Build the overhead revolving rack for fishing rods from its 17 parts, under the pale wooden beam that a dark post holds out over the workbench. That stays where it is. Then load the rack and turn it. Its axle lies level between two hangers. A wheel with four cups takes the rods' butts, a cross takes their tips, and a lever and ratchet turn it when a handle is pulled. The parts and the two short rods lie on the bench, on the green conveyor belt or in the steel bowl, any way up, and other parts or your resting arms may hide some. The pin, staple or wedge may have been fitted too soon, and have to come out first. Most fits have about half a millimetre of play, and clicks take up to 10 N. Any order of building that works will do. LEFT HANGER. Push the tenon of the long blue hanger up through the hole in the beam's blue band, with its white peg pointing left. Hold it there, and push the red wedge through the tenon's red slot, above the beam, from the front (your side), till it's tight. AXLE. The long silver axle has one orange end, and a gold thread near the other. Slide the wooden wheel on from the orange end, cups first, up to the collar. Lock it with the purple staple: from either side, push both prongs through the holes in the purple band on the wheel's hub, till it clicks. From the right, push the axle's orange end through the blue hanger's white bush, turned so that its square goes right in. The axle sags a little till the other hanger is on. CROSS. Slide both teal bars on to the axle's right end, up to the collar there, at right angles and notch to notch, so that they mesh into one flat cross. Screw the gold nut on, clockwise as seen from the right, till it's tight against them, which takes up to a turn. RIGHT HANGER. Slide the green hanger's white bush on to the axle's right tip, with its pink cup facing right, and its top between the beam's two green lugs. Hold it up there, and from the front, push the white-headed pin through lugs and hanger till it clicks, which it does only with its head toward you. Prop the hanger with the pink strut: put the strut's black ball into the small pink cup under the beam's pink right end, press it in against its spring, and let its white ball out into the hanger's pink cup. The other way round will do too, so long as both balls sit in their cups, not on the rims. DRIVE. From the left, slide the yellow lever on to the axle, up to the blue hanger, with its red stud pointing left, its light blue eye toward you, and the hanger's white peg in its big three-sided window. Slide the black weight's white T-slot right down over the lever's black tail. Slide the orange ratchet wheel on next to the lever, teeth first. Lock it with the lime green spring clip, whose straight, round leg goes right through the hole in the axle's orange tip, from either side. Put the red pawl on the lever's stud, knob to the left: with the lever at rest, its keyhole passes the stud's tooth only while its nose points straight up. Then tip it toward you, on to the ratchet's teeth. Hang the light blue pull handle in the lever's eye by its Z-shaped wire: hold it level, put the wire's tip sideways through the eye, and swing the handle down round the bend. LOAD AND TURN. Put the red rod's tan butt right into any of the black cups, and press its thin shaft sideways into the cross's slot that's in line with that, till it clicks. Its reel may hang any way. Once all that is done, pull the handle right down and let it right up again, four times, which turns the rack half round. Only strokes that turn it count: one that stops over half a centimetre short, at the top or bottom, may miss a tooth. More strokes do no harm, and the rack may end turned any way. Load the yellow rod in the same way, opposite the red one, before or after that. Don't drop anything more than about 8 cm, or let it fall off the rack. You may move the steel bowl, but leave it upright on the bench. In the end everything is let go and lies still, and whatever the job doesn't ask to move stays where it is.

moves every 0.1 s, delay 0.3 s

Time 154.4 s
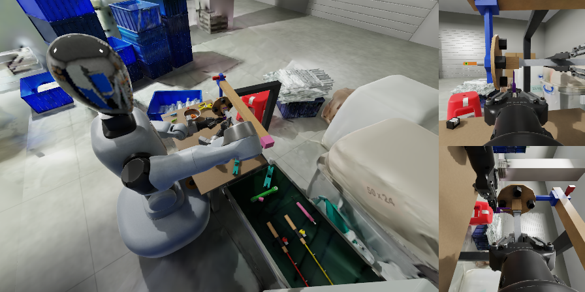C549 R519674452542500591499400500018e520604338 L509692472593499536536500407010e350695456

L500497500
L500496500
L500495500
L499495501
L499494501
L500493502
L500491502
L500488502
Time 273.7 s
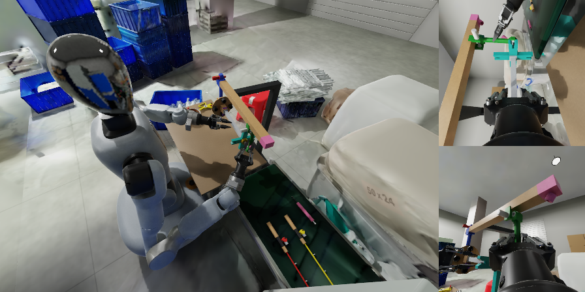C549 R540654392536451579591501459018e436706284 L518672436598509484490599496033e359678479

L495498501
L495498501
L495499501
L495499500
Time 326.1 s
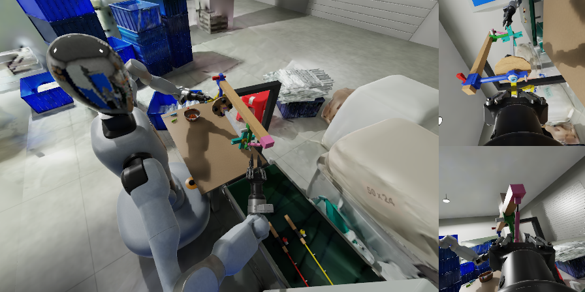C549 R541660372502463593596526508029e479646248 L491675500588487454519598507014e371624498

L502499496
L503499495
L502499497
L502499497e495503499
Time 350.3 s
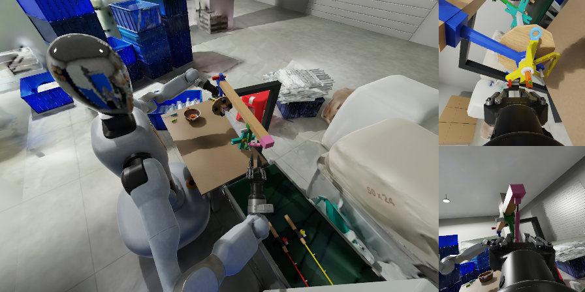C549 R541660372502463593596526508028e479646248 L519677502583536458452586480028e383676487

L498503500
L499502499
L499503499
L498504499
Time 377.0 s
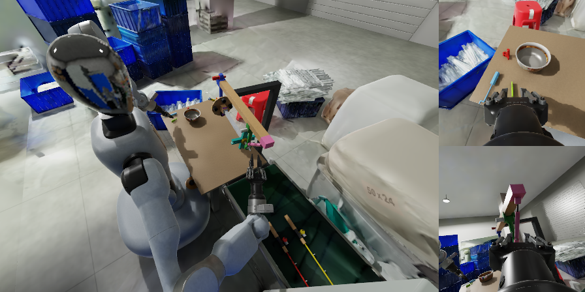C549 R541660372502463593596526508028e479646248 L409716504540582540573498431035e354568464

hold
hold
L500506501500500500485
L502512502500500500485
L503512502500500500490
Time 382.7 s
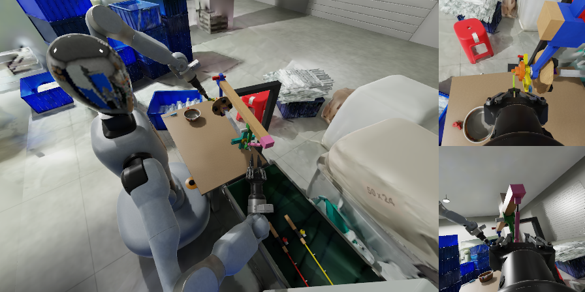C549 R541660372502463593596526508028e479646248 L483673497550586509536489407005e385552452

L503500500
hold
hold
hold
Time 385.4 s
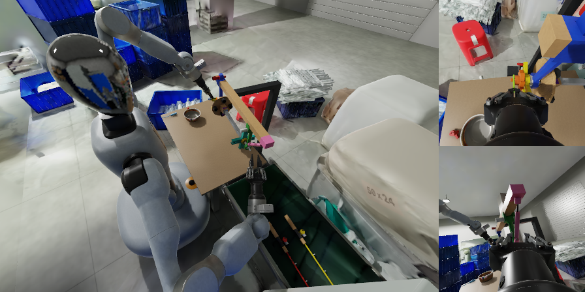C549 R541660372502463593596526508028e479646248 L491673499550586509536489407005e390554456

L503500502
L503500502
L502500502
L500500500
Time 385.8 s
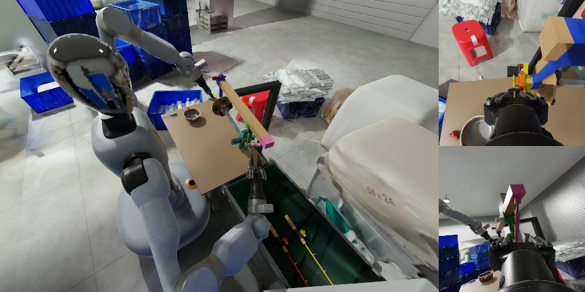C549 R541660372502463593596526508028e479646248 L492673500549587509536489407005e391554456

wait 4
L501500500500500500514
L501500500500500500509
L500500501500500500506
hold
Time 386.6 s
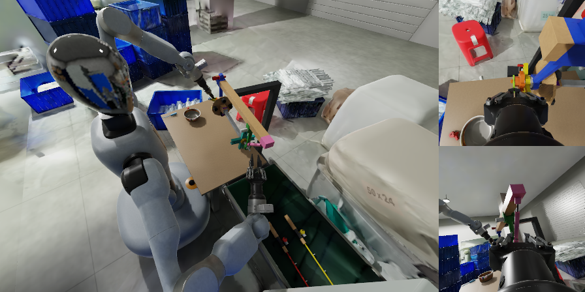C549 R541660372502463593596526508028e479646248 L492673500549587509536489407005e392554456

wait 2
L498496499
L495492499
L494490499
L494490499
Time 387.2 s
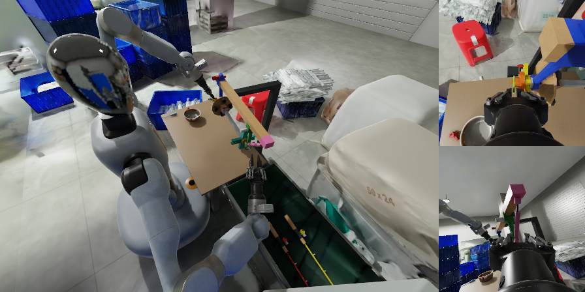C549 R541660372502463593596526508028e479646248 L492673500549587509536489407013e391554456

L487478497500500500511
L480466496500500500511
L487475498500500500508
L496492500e499495490
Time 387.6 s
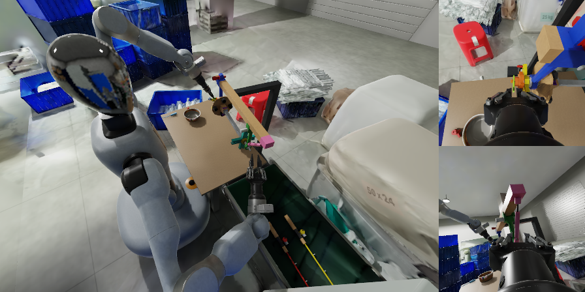C549 R541660372502463593596526508028e479646248 L489669499549587509536489408014e388552454

Le505497494
hold
hold
hold
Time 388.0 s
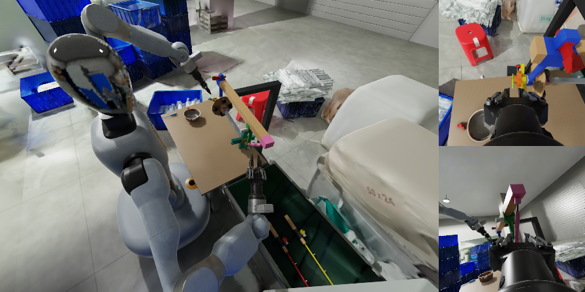C549 R541660372502463593596526508028e479646248 L485661498549587508536488407023e382550449

hold
L494500502503503501500
L488499503507506501500
L485499502507506501500
L487500500505505502500e500494484
L487500501505506502500e503493484
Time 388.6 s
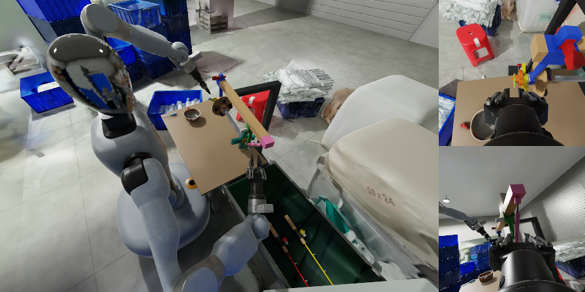C549 R541660372502463593596526508028e479646248 L484661500549587510533492406023e383550448

L484500503507507503500
L483501502507507502500
L486500501506507502500
L486501500506507502500
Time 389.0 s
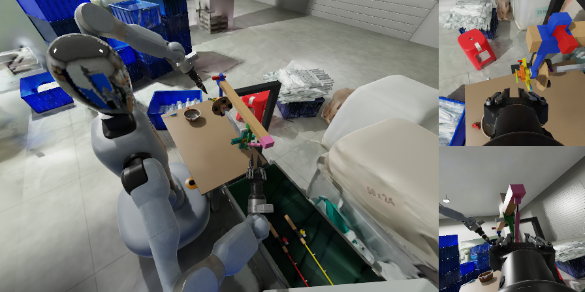C549 R541660372502463593596526508028e479646248 L479661501548587514525502403023e381548443

L486500500507507502500
L484501499506507503500
L487501499505507503500
L487501500506507502500
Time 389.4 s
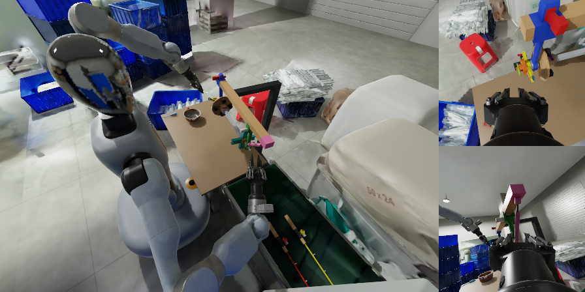C549 R541660372502463593596526508028e479646248 L473661502547587518514512402023e377547441

L486501500507507502500
L484501499506507503500
L487501499505507503500e485502498
L487501499505507502500e484503499
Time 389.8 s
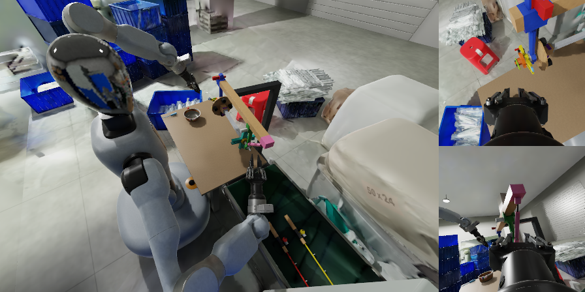C549 R541660372502463593596526508028e479646248 L468661502545587521503522402023e373547438

L487501498506508502500
L485502499507508503500
L488501499505506502500
L487501499505506502500e487503496
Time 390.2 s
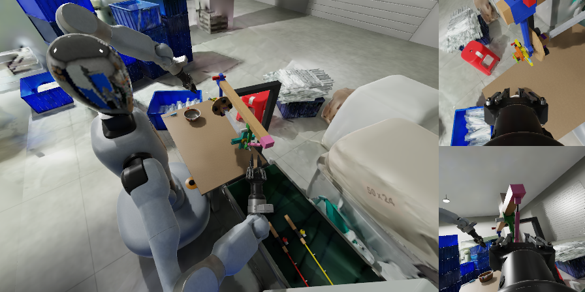C549 R541660372502463593596526508028e479646248 L462661502544586524492530405023e368548436

L486502499506508503500
L486503498506509502500
L489502498504506502500
L488502499505506502500
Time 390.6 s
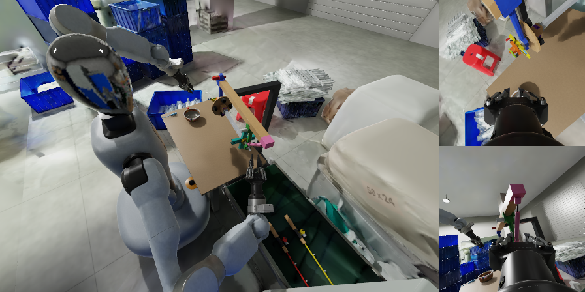C549 R541660372502463593596526508028e479646248 L457661503544586527480539410023e364548433

L487502500507509503500
L484504500506509503500e485504495
L489502500504506502500e486505498
L490503499504506501500
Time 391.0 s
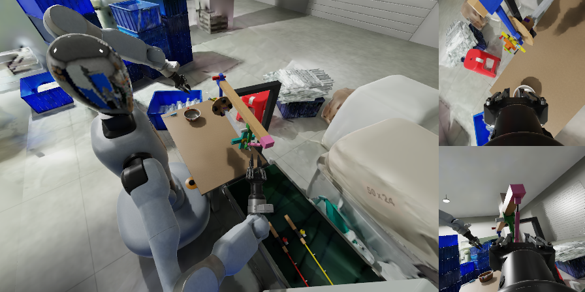C549 R541660372502463593596526508028e479646248 L452662503544585529469545416023e360549431

L488504500506509502500
L486505500506509503500
L491503500504505502500
L491504501505506502500
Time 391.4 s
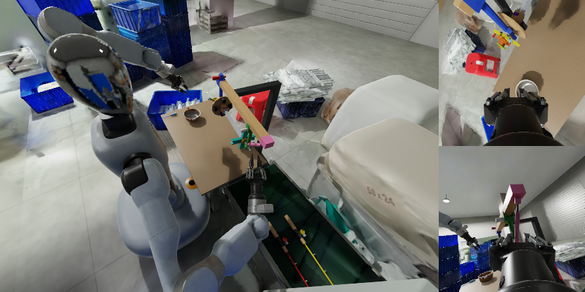C549 R541660372502463593596526508028e479646248 L447662504545584532458551425023e356550429

L488505502507509502500
L486506502506510502500e487505499
L487507503506510503500e489505501
L489508504507510503500
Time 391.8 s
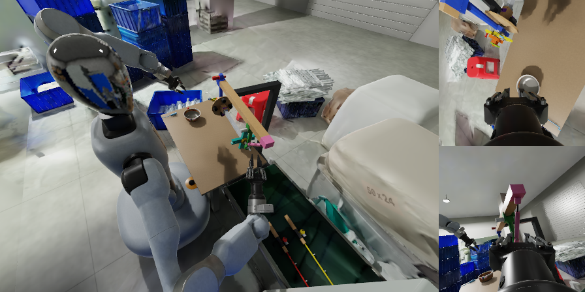C549 R541660372502463593596526508028e479646248 L443664504545582534448555435023e354550428

L489509503506510503500
L489510502506510502500
L490510504507509502500
L490511503506509503500
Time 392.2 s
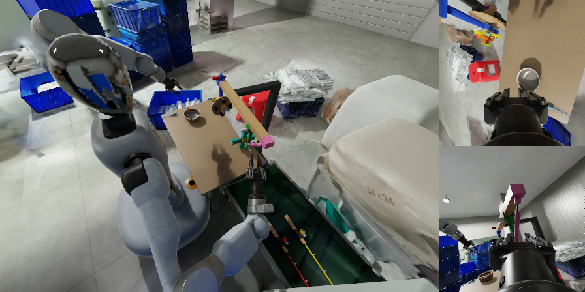C549 R541660372502463593596526508028e479646248 L438666506547581535437559450023e350552428

L495507501503506502500
L496508503503505501500
L495509505506508502500
L493512506507509503500
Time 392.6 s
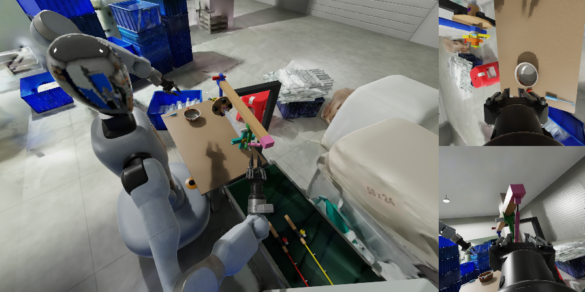C549 R541660372502463593596526508028e479646248 L434670508548579537428560464023e349553429

L495509503504506502500
L496510502503505502500
L496511505506507503500
L495514507507508503500
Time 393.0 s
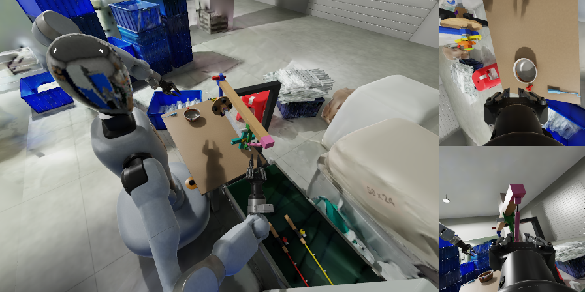C549 R541660372502463593596526508028e479646248 L432673511550578538423560478023e348554432

L497511504504506502500
L497511504504505502500
L498511507507506503500
L497514507507507504500
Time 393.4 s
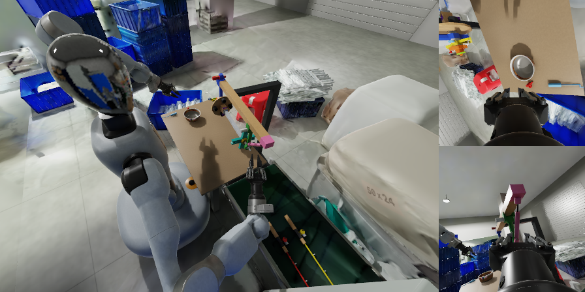C549 R541660372502463593596526508028e479646248 L431677513551576540420559491023e348555436

L498513504505506503500
L498513505505505503500
L499513507506506503500
L500514507507506503500
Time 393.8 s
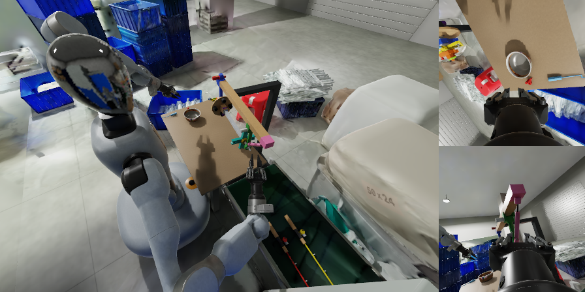C549 R541660372502463593596526508028e479646248 L430681515551575542417555504023e349557441

L499513506506505503500
L500513504506505504500
L501513507507506504500
L502514506506506504500
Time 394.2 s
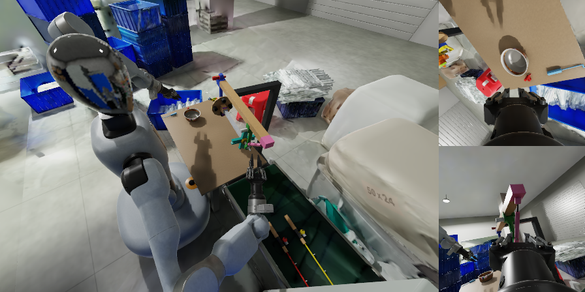C549 R541660372502463593596526508028e479646248 L430686518552573545415551516023e351558447

L501513507506505504500
L502513507507505504500
L503513506507505504500
L503514506506505504500
